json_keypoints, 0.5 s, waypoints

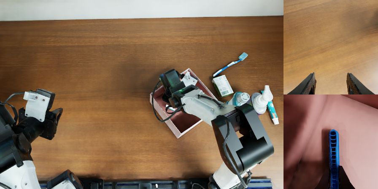R 348 -132 25, 41 -10 -91, -50 -85 -13, 8. L 224 272 250, 70 -24 -68, -32 -95 0, 35. Camera -1 7 920, 37 0 -93, -1 -100 -1
{"right": {"points": [299.5, -119.3, 134.1, 355.6, -119.6, 27.1, 341.3, -143.9, 23.5]}, "left": {"points": [140.4, 300.9, 330.8, 215.3, 246.2, 249.8, 233.0, 298.3, 249.7]}}

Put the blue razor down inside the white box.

{"right": {"points": [299.7, -118.5, 131.7, 353.3, -125.7, 24.2, 343.2, -142.8, 22.1]}, "left": {"points": [141.4, 301.5, 331.4, 215.2, 246.2, 249.7, 233.3, 298.6, 249.4]}}
